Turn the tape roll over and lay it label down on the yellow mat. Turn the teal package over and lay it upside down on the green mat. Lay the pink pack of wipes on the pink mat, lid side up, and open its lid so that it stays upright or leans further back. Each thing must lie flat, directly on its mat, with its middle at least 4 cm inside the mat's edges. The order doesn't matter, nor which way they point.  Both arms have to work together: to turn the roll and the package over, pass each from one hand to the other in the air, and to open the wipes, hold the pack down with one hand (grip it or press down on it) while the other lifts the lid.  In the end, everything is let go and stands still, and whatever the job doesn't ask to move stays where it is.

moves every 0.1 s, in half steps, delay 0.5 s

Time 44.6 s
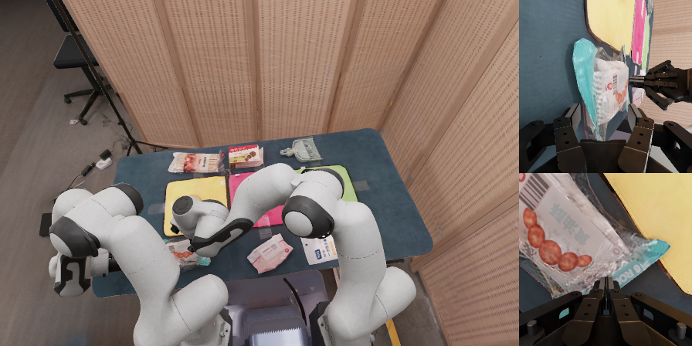C556 R441790355502600498548500588001e535660336 L395788342589538525537408511056e403664326

R489530505503502504499
R489528505503502504499
R489528505503502504499
R492528503
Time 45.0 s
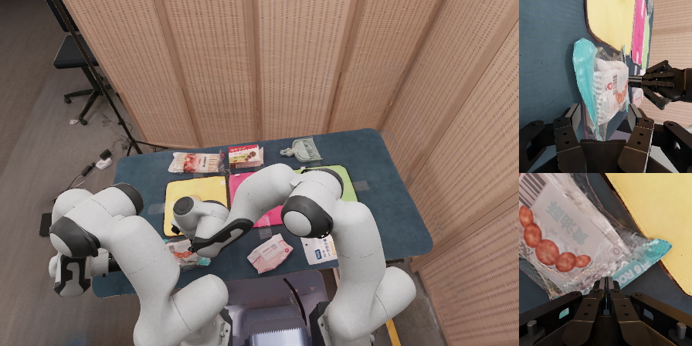C556 R441791355502600498548500588001e534661336 L395788342589538525537408511056e403664326

R492524499
R494516497
R494512497
R494512497
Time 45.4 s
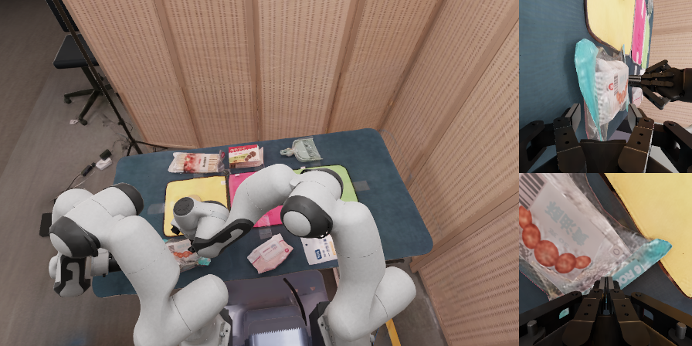C556 R441792356502600499547500588001e534661336 L395788342589538525537408511056e403664326

R495512495
R495512495
R495512495
R495510495
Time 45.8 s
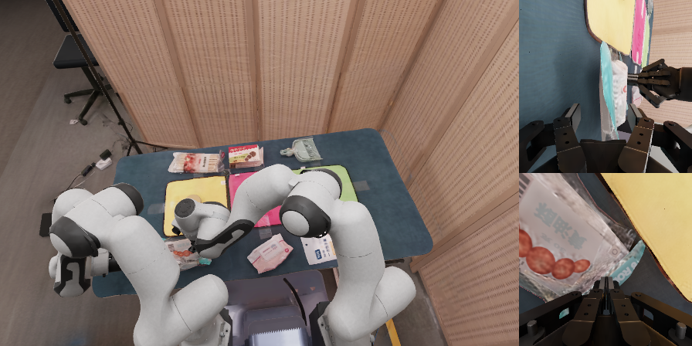C556 R441794356501600500548499588001e534662337 L395788342589538525537408511056e403664326

R495510495
R495510495
R495510495
R495510495
R495510495
R495510495 L516498504
R495510495 L533498508
R495510495 L549496513
R495510495 L558496516
R495510495 L544496516
R495510495 L540496519503494504500
R495510495 L536496521503492504500
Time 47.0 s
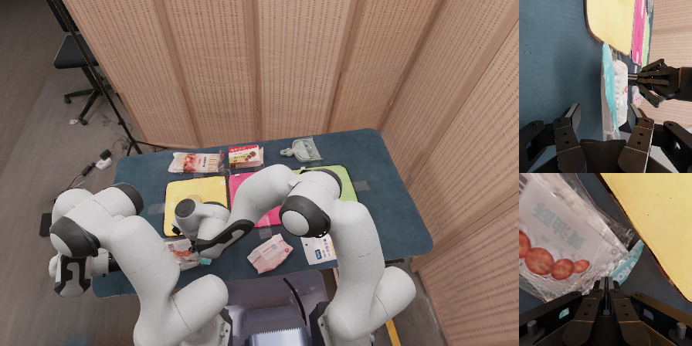C556 R441794356501600500548499588001e534662337 L395788342589538524537408511056e404663326

R495510495 L533498523503490504500
R495510495 L525500522503490504500
R495510495 L523500523503490504500
R495510495 L521500523501492504500
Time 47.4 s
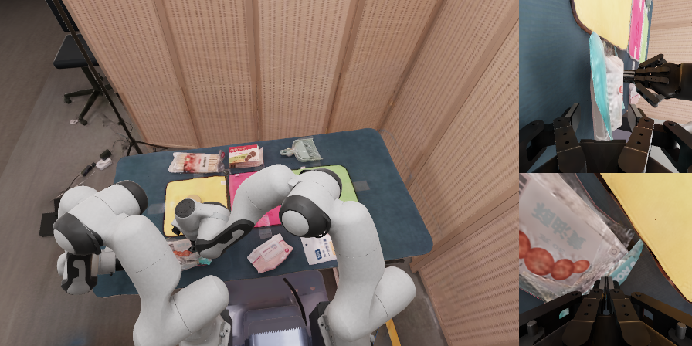C556 R441794356501600500548499588001e534662337 L403788342590537521536407510056e407661327

R495510495 L521500523501492504500
R495508495 L521500523501492504500
R495508495 L521500525501490504500
R495508495 L519500523502490502500
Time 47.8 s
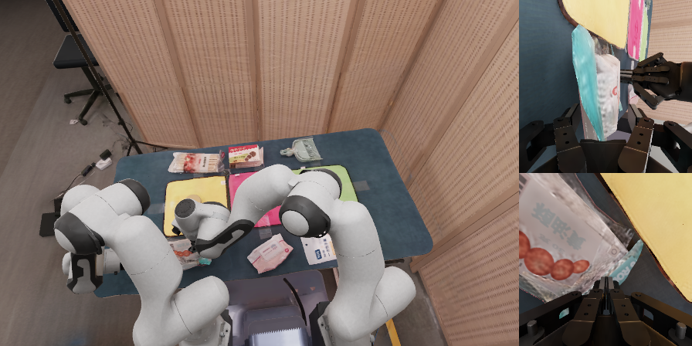C556 R441794356501600500548499588001e534662337 L406787343590538522536407510056e409659326

R495508495 L513500522502490502500
R497508496 L508502519502490502500
R497508496 L504502519501490504500
R497508496 L502502518501492504500
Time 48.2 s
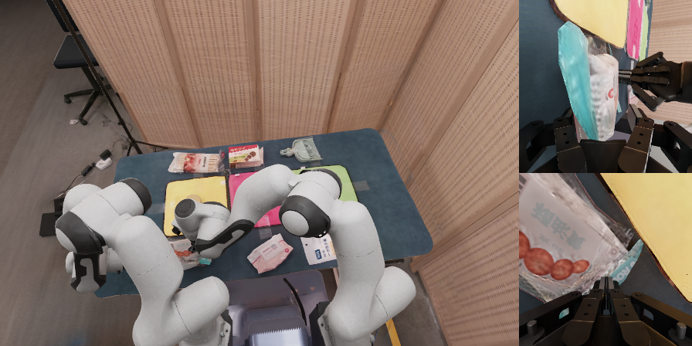C556 R441794356501600500548499588001e534662337 L409787344590538521537408510056e410658326

R497508496 L501502520501492504500
R497508496 L501502520501492504500
R497508496 L504500517502492502500
R497508496 L503500508
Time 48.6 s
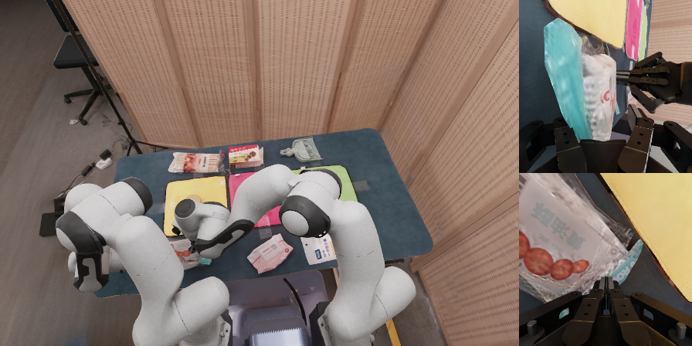C556 R441794356501600500548499588001e534662337 L411787344590538522536407510056e411658326

R497508496 L501498504
R497508496
R497508496
R497508496
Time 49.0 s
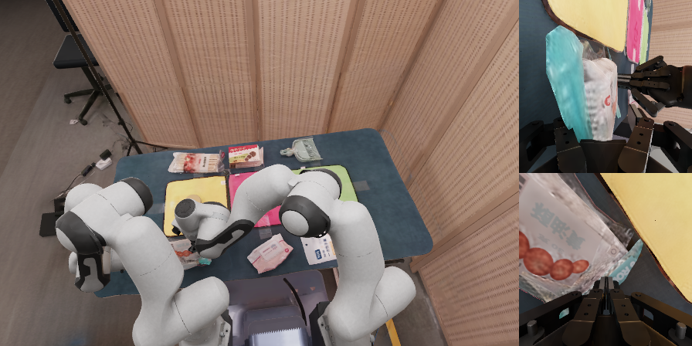C556 R441794356501600500548499588001e534662337 L411787346589539524538408510056e411657326

R497508496
R497508496
R497508496 L498500500498500500460
R497508496 L498500500498500500460
